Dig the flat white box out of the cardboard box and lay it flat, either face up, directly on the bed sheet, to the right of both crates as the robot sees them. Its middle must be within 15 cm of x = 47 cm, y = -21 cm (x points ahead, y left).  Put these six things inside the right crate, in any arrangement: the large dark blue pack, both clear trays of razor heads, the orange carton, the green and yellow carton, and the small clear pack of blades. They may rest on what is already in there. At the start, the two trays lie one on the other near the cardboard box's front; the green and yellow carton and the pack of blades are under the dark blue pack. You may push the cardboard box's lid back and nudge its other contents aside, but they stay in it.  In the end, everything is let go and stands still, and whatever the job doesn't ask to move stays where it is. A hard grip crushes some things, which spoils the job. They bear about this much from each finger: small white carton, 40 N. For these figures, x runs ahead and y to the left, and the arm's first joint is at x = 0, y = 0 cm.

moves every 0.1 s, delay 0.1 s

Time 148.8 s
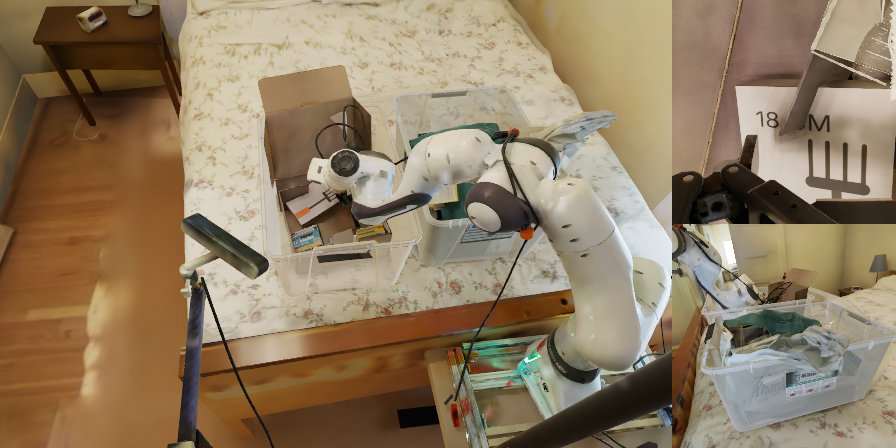C555 R499775479492587549550546427089e583660388

R495495507504498501500
R495496507504498500500
R496496507504498500500
R496497506503499501500
R497499504
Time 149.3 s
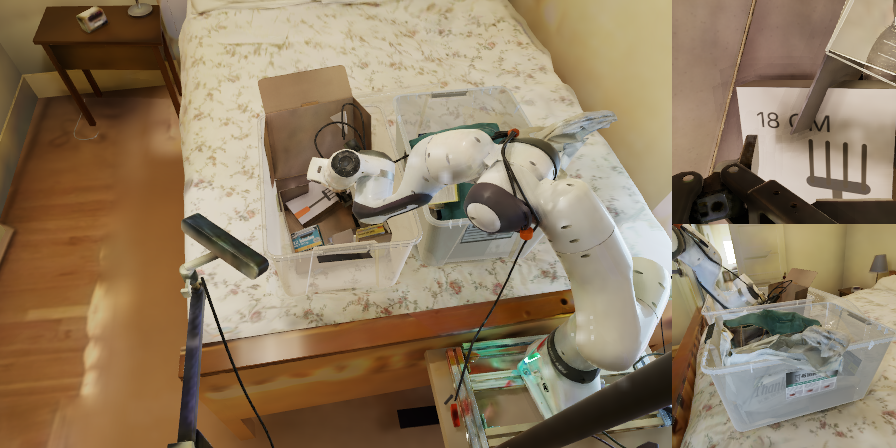C555 R498774480491586551552547429089e583660388

R498500502
R499502501
R499502501
R499502500
R499502500
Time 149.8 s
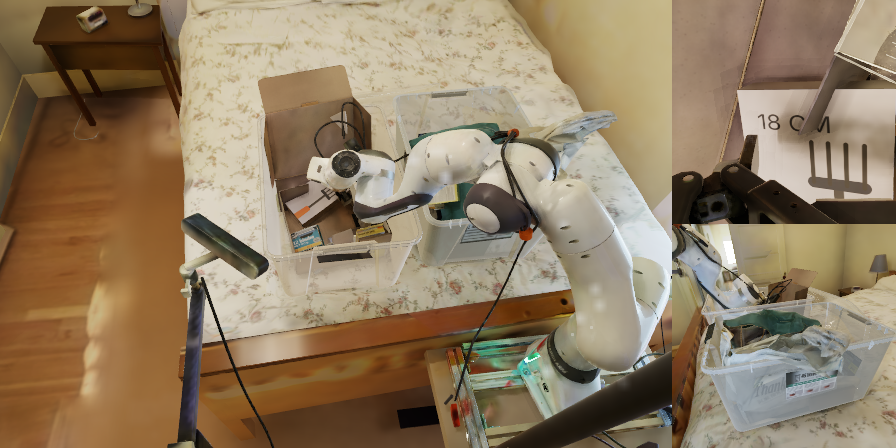C555 R498773481490585552552549430089e583660388

hold
hold
hold
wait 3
R502502496502502499500
R505504492504503499500
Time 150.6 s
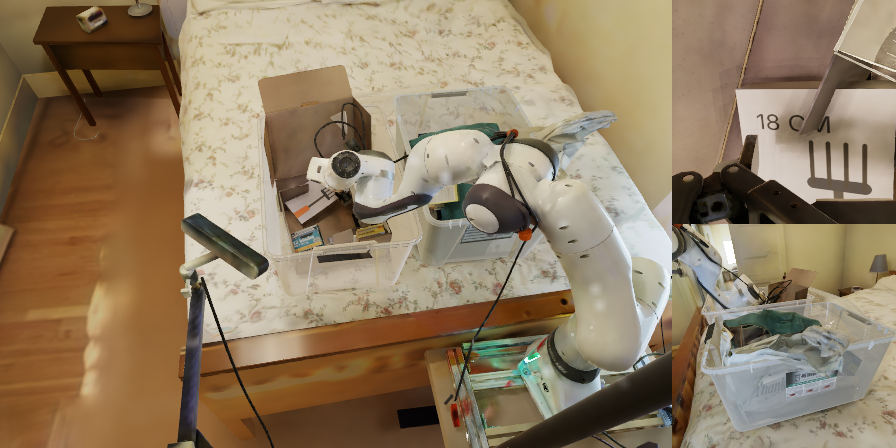C555 R497774481490585552551549430089e582661387

R504510492509507498500
R504516492513511497500
R503521492516513496500
R502523494517514496500
R500517502513512496500
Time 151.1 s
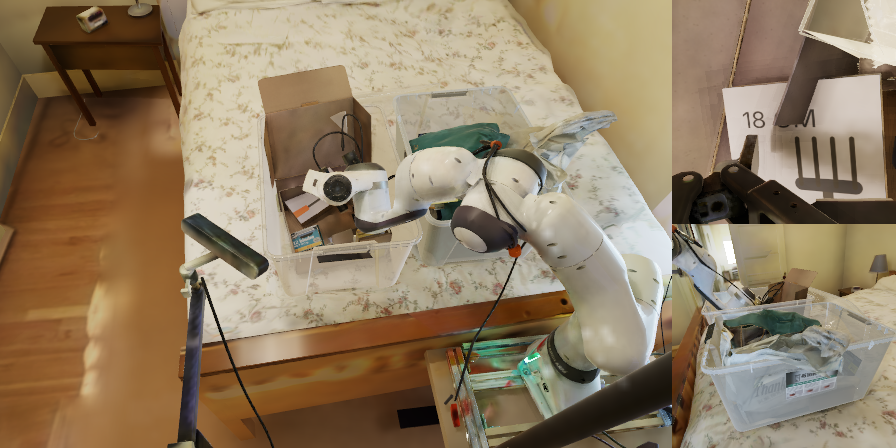C555 R497778479497577564545558432089e575664380

R498512510509508497500
R499506517505505498500
R502503521502504498500
R505502517501504498500
R507502512499504498500
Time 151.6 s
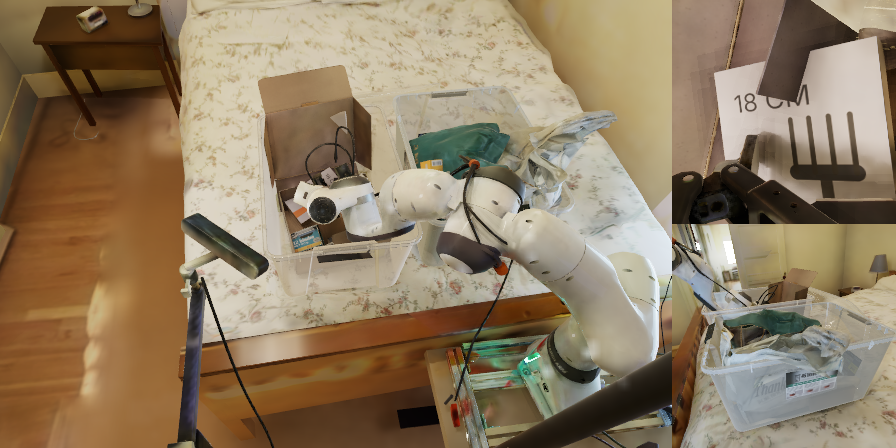C555 R493782480502570572542564436089e569672376

R508503507499503498500
R508500504498503498500
R509497503498503498500
R509493503498503498500
R509489502498503498500
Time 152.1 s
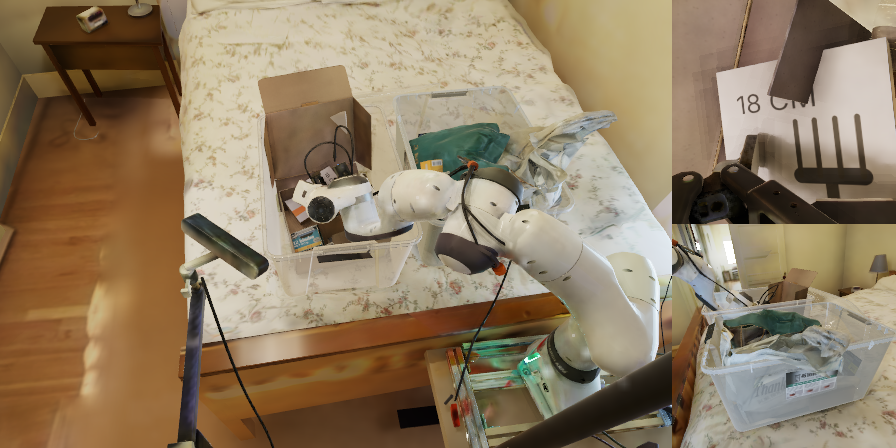C555 R493782482502569572542565437089e569674377

R510490501498503498500
R511492501497503498500
R512493500497503498500
R512494500497503497500
R512494500497503497500
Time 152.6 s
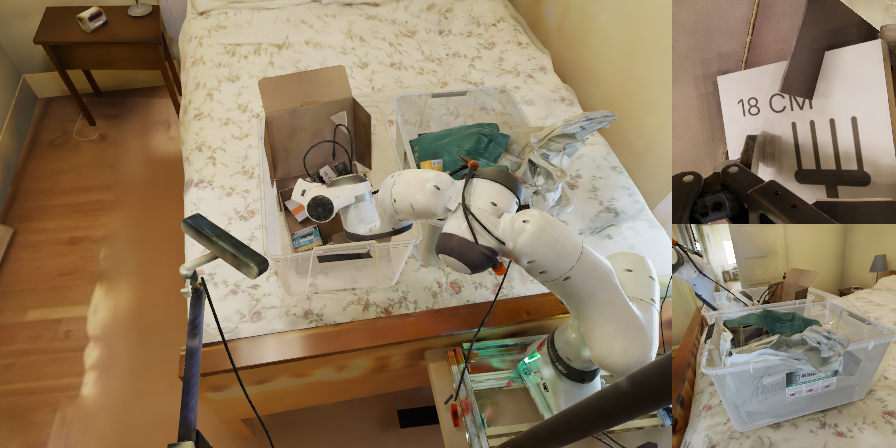C555 R492781482502569573542566437089e569673377

R512494500497503497500
R511495499497502498500
R509497499498502498500
R508499499
R506500499
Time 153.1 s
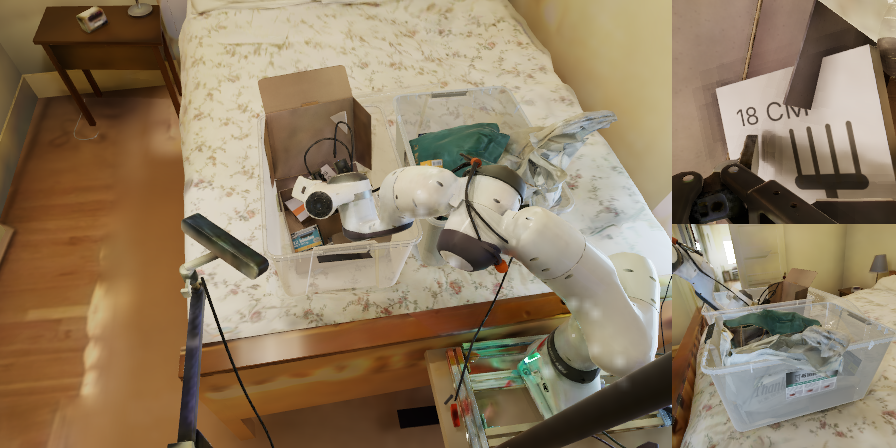C555 R494779482505570572541564435089e570672377

R503500499
R502501499
hold
hold
R499501499
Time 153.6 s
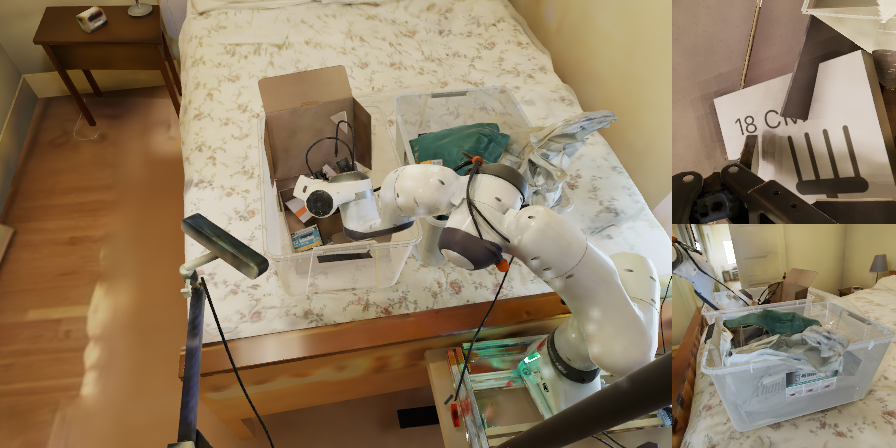C555 R495779482506570571541563434089e570671377

R498501499
R498501499
R498501499
R498501499
R498501499
R498501499
R499502500
R499504502
R498502502
R498500502
R497496501
R497491501
R495485500
R495480500
R494475501
R495471502
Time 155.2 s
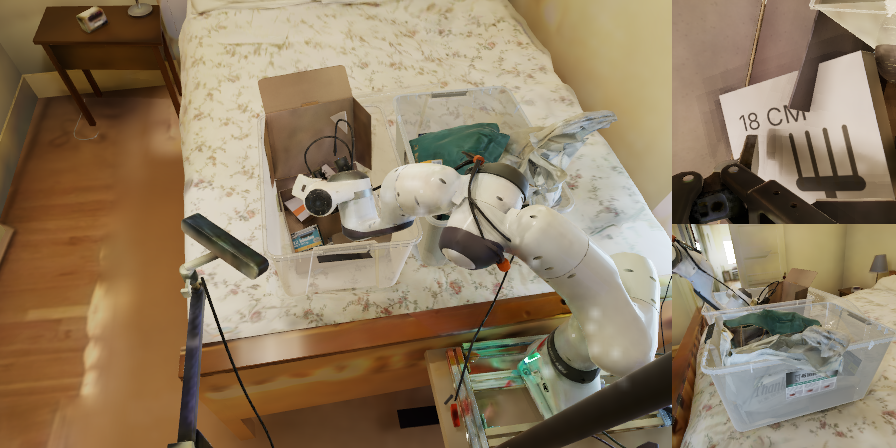C555 R494777482505570571541563434089e571670377

R496471502
R498473501
R500478499
R502482497
R504487494500500499492
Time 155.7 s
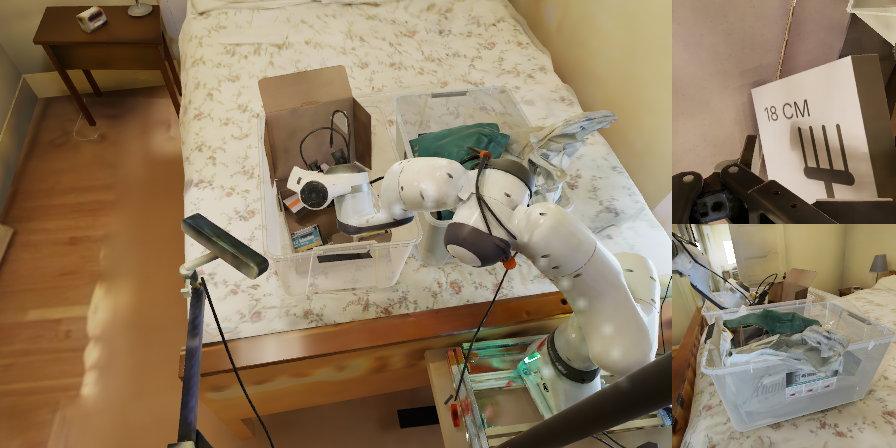C555 R491768481505570571541564435089e572666376

R505491492499500499492
R505492492499500499480
R504492495500500499486
R504493496500500499475
R503494498501500500485
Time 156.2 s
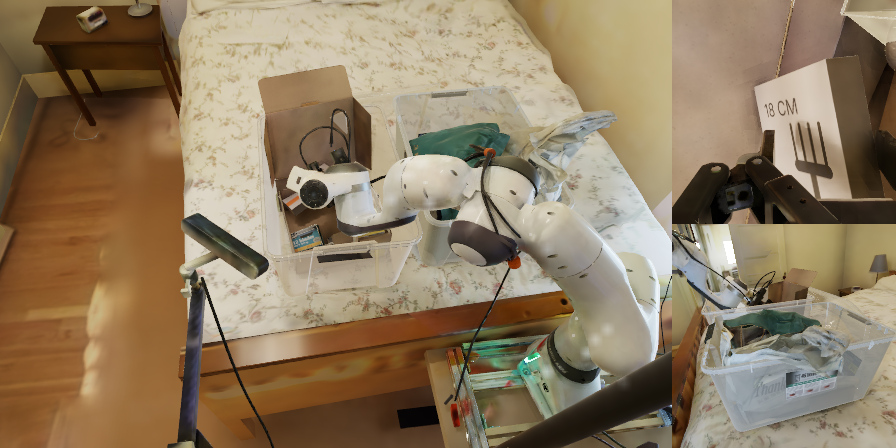C555 R491765478505571571541563434067e573662374

R503493501501500500472
R501492503501500500481
R501491505501501500460
R502491505501501500460
R502488505501500500463
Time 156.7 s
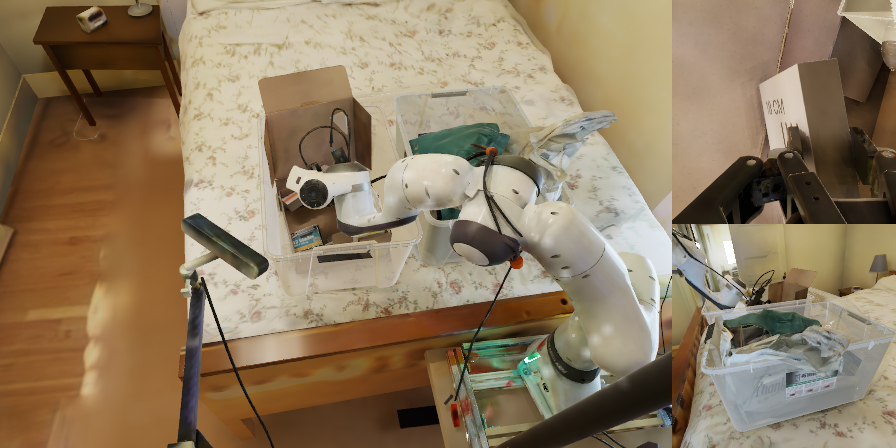C555 R491764477504571570541563434034e573661374

R502487505501500499470
R504478503501501499472
R505469501501501499473
R505458498500501499473
R506451494500501500474
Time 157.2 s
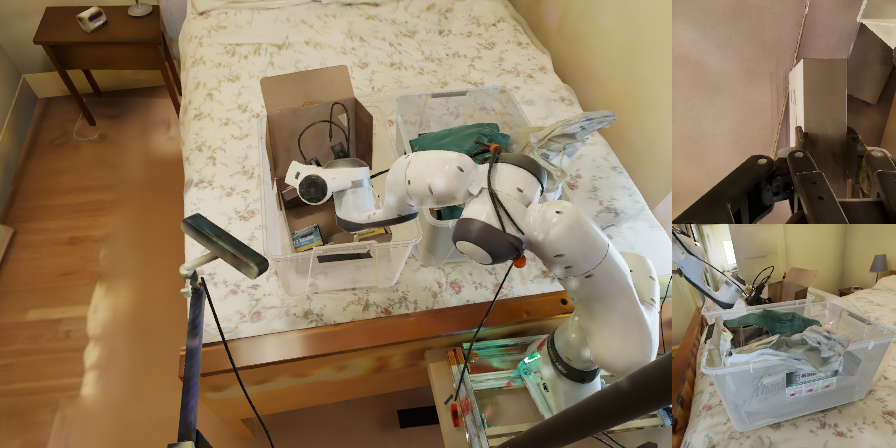C555 R491758478505570571542564435027e574658373

R507448491
R508448489
R509449488
R509450488
R509451489
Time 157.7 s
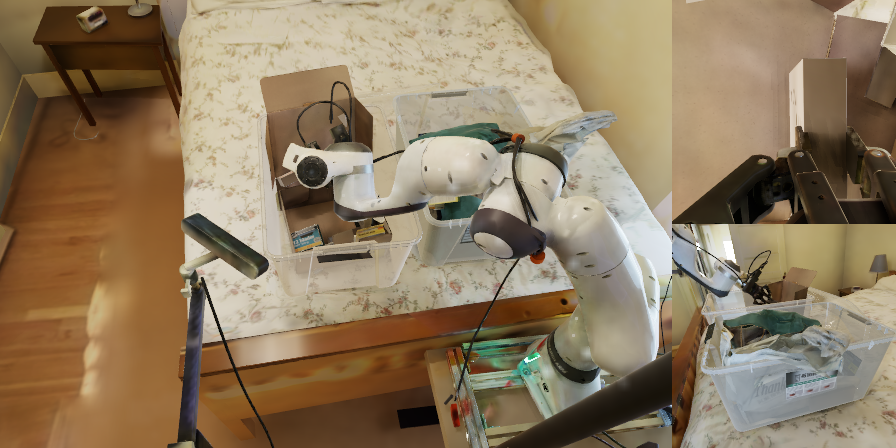C555 R491740476504570572541564435027e579649370

R508451489
R507466492
R506480495
R505493497
R504499499
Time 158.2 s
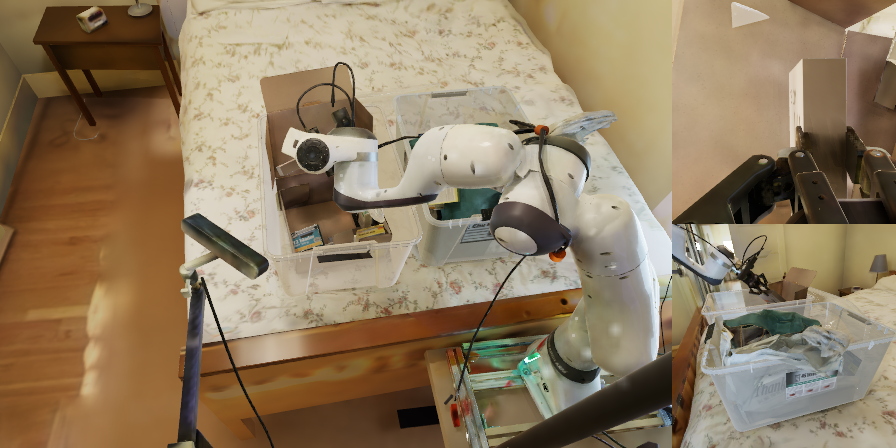C555 R492726473505570571541564435026e584642367

R503500500
R501498501
R500496501
R500496501
R500497501
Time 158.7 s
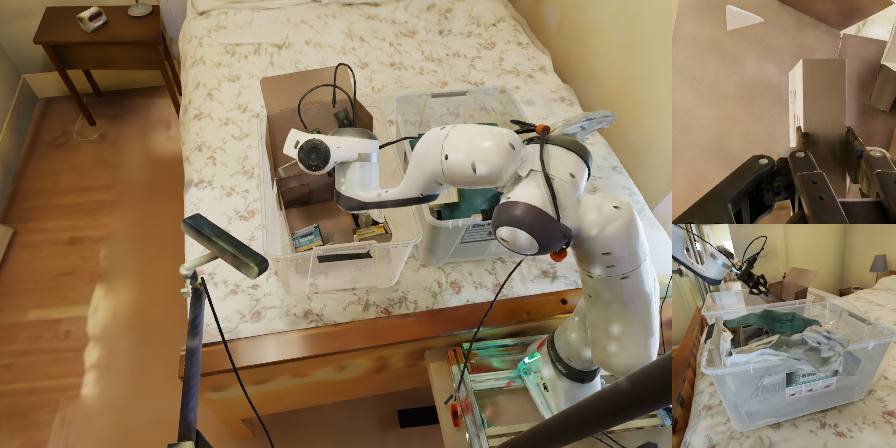C555 R493726473505570571541563434026e585641367

R500498501
hold
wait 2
R504486497497502500490
R509473493494504500490
R516452489490506500490
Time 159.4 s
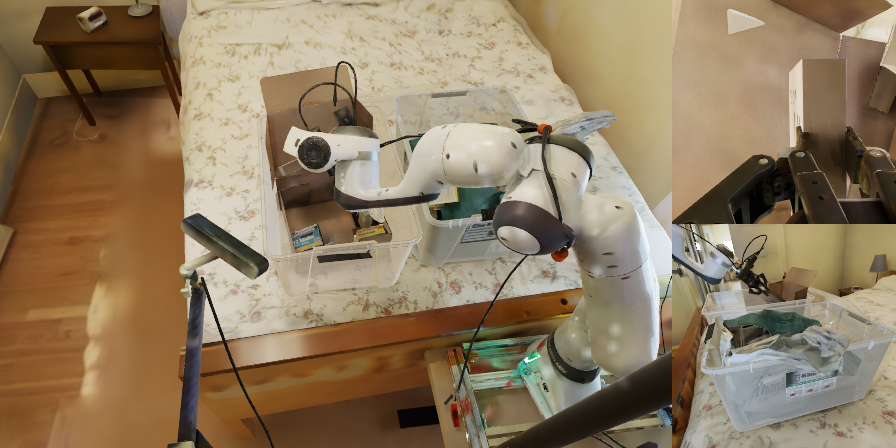C555 R494725472506571570540562433026e586640366

R521436486487508501490
R527429486485509501490
R533429488485509502490
R538434491485509502490
R542439493485509502490
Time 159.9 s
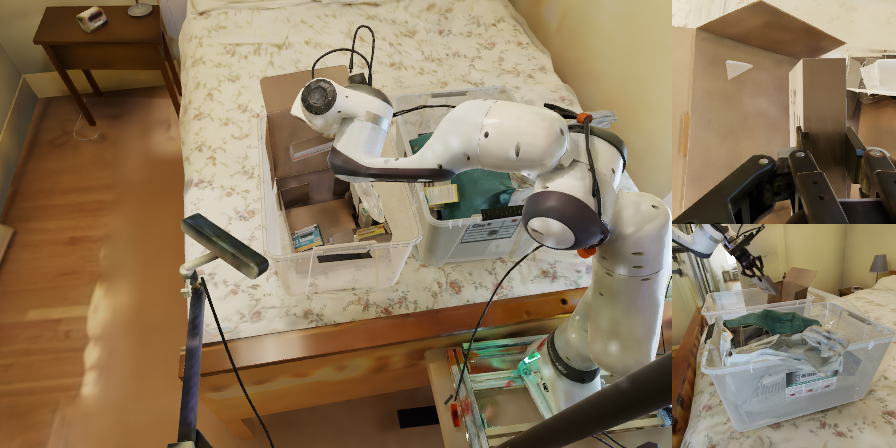C555 R505702466514582555531549419026e595632364

R546445495486510502490
R549449496486511502490
R546460497489512502490
R543470497492512502490
R539477498494511501490
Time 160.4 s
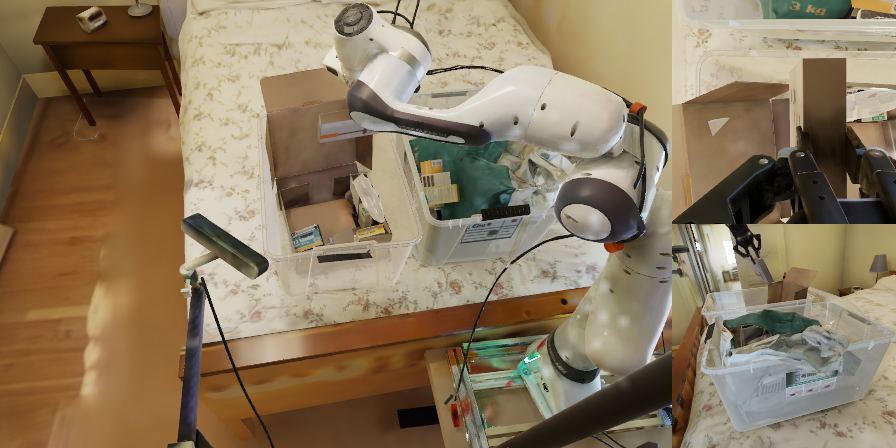C555 R525681462519591536518533407026e605626362

R527486500496508501490
R529490500497510501490
R534492500498512501490
R541493499499514501490
R533495500500512502490
